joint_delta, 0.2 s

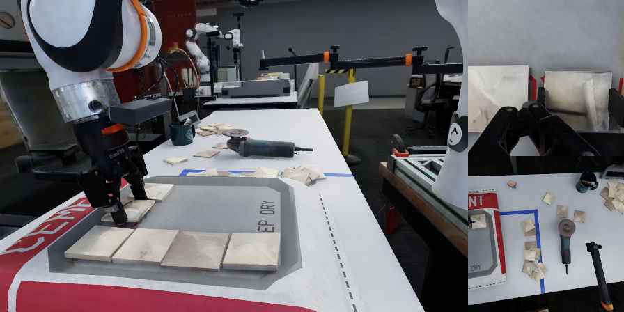R joints 20 37 -10 -104 9 130 1, 586 120 86, -19 -1 -98, -6 100 0, 67. Camera 307 488 310, 22 -92 -31, -97 -22 -6

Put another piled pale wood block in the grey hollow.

R497495501494503500496521
